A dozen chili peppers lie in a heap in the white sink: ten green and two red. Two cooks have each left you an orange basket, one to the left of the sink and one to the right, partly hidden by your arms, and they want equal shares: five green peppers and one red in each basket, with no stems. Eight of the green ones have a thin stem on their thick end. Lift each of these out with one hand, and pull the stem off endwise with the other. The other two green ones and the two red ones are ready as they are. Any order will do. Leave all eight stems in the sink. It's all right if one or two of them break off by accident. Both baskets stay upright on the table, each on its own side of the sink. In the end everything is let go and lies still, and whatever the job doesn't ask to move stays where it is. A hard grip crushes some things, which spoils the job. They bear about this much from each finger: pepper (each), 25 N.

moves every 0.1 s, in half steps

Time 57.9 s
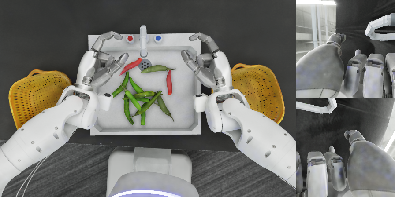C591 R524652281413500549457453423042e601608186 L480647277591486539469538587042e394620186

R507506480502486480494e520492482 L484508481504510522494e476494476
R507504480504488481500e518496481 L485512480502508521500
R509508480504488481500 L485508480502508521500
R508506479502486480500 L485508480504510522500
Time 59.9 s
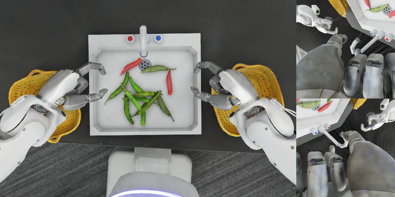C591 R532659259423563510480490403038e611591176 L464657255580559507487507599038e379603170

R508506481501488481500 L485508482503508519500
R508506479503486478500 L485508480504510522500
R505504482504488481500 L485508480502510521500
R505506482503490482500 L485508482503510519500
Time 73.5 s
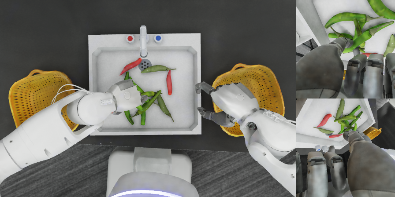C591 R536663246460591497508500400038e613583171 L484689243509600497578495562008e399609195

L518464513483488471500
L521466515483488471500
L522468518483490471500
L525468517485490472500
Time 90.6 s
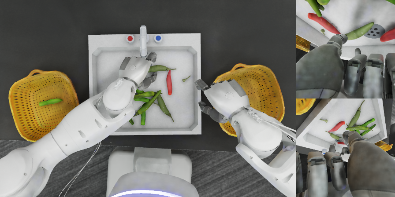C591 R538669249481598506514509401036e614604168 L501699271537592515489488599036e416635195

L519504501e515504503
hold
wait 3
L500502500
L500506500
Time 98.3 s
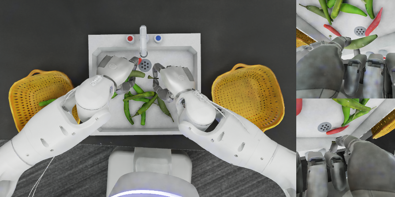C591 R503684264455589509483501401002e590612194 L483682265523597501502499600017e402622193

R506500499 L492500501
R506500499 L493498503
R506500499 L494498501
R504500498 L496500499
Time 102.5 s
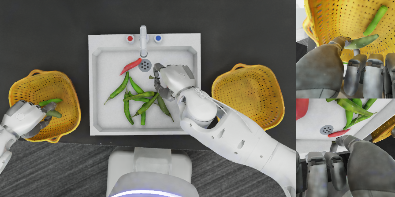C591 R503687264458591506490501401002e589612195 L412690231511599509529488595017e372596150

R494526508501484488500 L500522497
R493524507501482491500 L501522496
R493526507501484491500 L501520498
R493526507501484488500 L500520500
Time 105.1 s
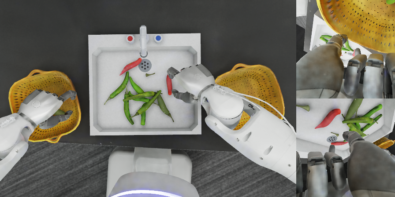C591 R521682258470595496516501401035e599601189 L433682239527596502517494598036e377590164

R573452468499510509500 L567452527492492487500
R573450466498510510500 L568454525492492487500
R565456470497510508500 L560458522492492490500
R554462475498508506500 L551464521494494491500
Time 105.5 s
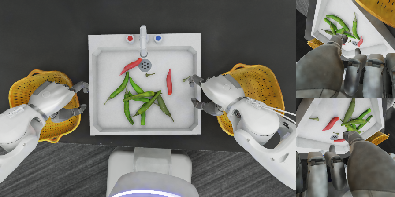C591 R535673251464593497509500400035e611597176 L447672245536593498510498599036e380586170

R529478486 L526482511496498495500
R509494497 L504498501
hold
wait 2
L502502504500498500500e502502504
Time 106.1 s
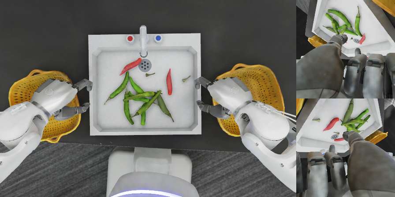C591 R537671250463593497508500400035e613595173 L449671246537593497510499600036e381586173

L505508521503494500500e507504515
L510514541507490500500e515510530
L518522554509488501500e523518543
L530528562510484500500e531528553
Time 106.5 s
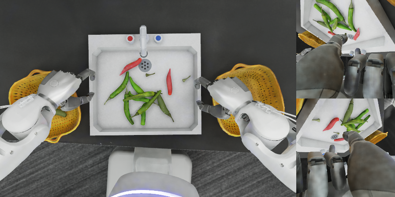C591 R537671250463593497508500400035e613595173 L452674255536593506501493600036e385589179

L543536567509480497500e538538558
L556542566509478491500e544552560
L566548559506474487500e547564555
L571554549503472485500e550574547
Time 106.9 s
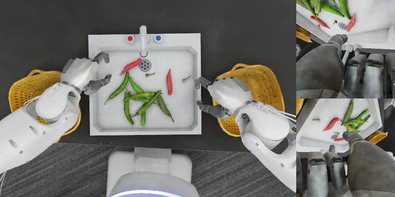C591 R537671250463593497508500400035e613595173 L464683269541589519482488598036e394600191

L571558535501470481500e551578538
L567560523497468481500e549578527
L555558512494470481500e545574516
L544552504493474483500e538562509
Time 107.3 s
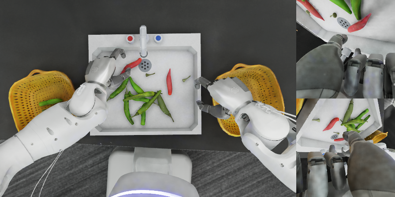C591 R537671250463593497508500400035e613595173 L477696274548584527459494591036e404616196

L533542498492480487500e529548503
L518524498496488492500e517528500
L507508500500494497500e507510500
hold
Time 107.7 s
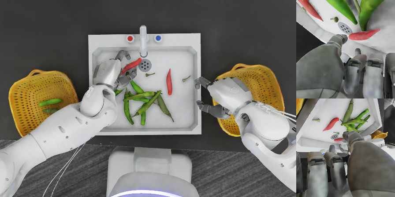C591 R537671250463593497508500400035e613595173 L480700274549582528452499588036e408622197

hold
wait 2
L500510500
L501520498
L501524498
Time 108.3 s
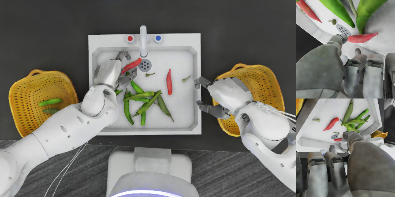C591 R537671250463593497508500400035e613595173 L480703274549582529451499587036e409623197

L501526498
L501520498e511498508
L501512498e510492510
L502504501500502500478
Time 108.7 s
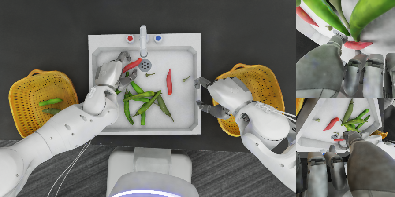C591 R537671250463593497508500400035e613595173 L480706274549582529452499587031e411623198

L500504500500500500478
L500504500500500500492
hold
L495480497
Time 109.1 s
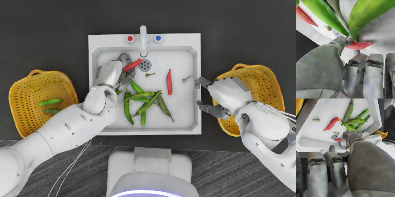C591 R537671250463593497508500400035e613595173 L481706273550582528452499588015e410622198

L489458492499504502500
L462444478498514506500
L438438464499520509500e431426474
L424436459499522509500e425424460
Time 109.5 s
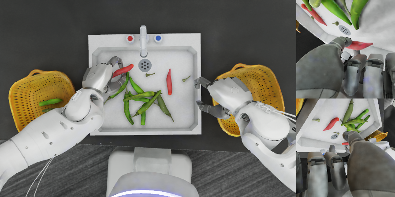C591 R537671250463593497508500400035e613595173 L472694267549585521463498593015e399611193

L422438455499524509500
L419440456499524509500
L422440455499524509500
L420442454499524509500
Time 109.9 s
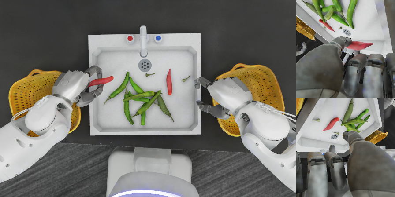C591 R537671250463593497508500400035e613595173 L455681257546588511482497598015e384601179

L420442454499522509500
L421442452499522509500
L421442452499524509500
L429448458499522509500
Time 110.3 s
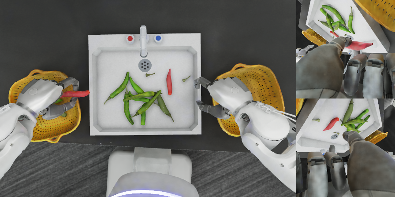C591 R537671250463593497508500400036e613595173 L438669247540591502500498600015e375598160

L438454464500518507500
L467474482499508504500
L491492496
hold
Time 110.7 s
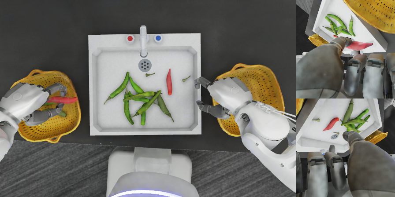C591 R537671250463593497508500400036e613595173 L432665243538593499506498600015e373599153

hold
hold
L491518496499502504500e500500503
L466560489493504520500e501502508
L443600477490506535500e503504517
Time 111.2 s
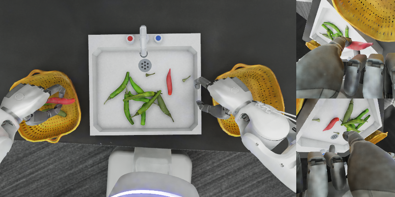C591 R537671250463593497508500400036e613595173 L427673241528596496508502600015e373600154

L431618466489510541500e505506518
L434602466490510539500e505508518
L455566474492508526500e504506512
L482524490496504509500e501502506
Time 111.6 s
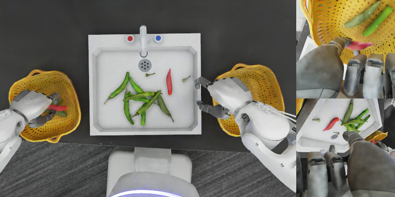C591 R537671250463593497508500400036e613595173 L415691236505599489512510599015e374601157

L498504499
hold
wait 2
L501512498
L500524500
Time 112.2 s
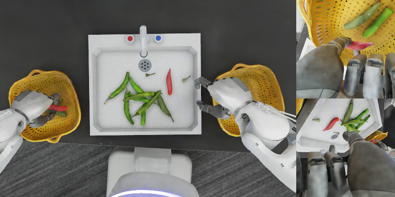C591 R537671250463593497508500400036e613595173 L415692236504599488513511599015e374601158

L500516500
L500516500
L500524500
L501516498
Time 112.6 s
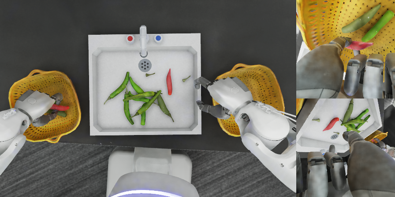C591 R537671250463593497508500400036e613595173 L415697236504599488513511599015e375601160

L500516500
L502524501
L503516500
L500504500501500498523
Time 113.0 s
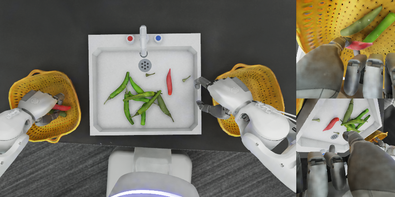C591 R537671250463593497508500400036e613595173 L415700236504599489513511599020e375602162

L499500502501500498523
L500500500500500500512
hold
hold
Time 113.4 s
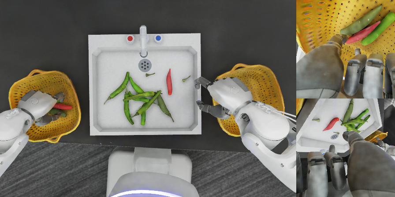C591 R537671250463593497508500400036e613595173 L415700236505599489513511599036e375602162

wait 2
L510472502501500496500
L523444506502498494500
L544436514505498486500
L564440520505496479500
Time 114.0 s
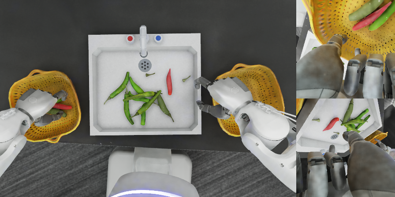C591 R537671250463593497508500400036e613595173 L423689238513599491512508599036e374601160

L573442522505496479500
L574444523507498480500
L576448524507498480500
L576448524505498479500
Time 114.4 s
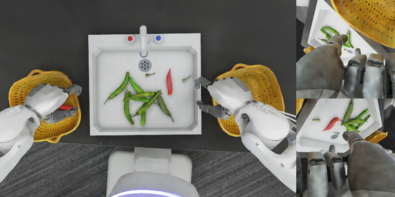C591 R537671250463593497508500400036e613595173 L439677242528596495511502599036e375599162

L567452520504498481500
L558458518504498483500
L532478510503498492500
L509496501
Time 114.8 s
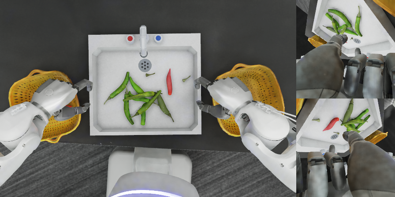C591 R537671250463593497508500400036e613595173 L449671245537593498510499600036e377599166

hold
hold
hold
R489508502503494500500e494504508
R458526500506480495500e480512532
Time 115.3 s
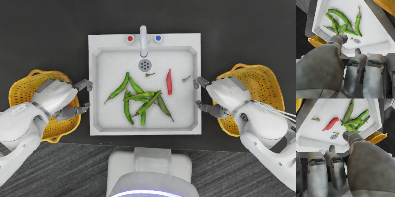C591 R535672250464593497512502401036e611597175 L449671245537593498509499600036e377599166

R421548494510462490500e459524559
R391566482512446489500e440536575
R370574466514436490500e425544579
R365574452516434491500e416548571
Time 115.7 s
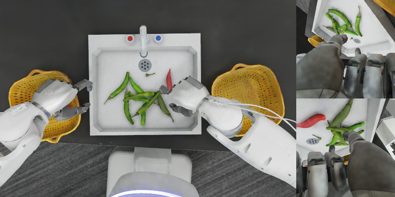C591 R511686246474596494551509414036e599604189 L449671245537593498509499600036e377599166

R374566446515440493500e417546559
R399552449511452495500e430538541
R436530465506470499500e455524522
R476510486503488500500e483508507
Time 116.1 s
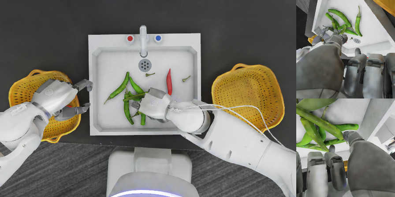C591 R493695237478597494574512434036e586611197 L449671245537593498509499600036e377599166

R497502498
hold
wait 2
R503508502500498500495
R507514505500496500495
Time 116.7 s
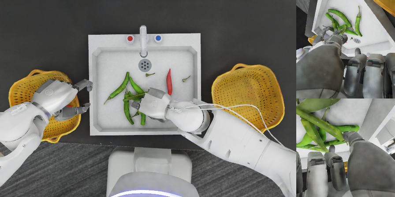C591 R493696238479598494575512435034e586611197 L449671245537593498509499600036e377599166

R503518502
R500518500
R500518497
R500518497
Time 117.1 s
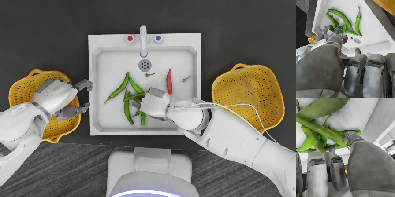C591 R494700238479598494575512436033e584613198 L449671245537593498509499600036e377599166

R498514499
R500512500
R500508500500500500483
R498506499500500500483
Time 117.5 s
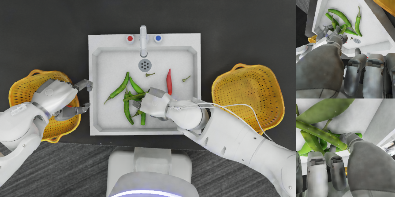C591 R493702238479598494576512436018e584614198 L449671245537593498509499600036e377599166

R498502499500500500494
hold
R502482501
R504462505500504500500
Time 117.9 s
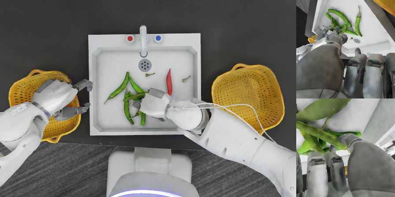C591 R494700238479598494575512435014e585613197 L449671245537593498509499600036e377599166

R517450524498518499500
R529448539497530498500
R536452547497534498500
R538454551497534498500
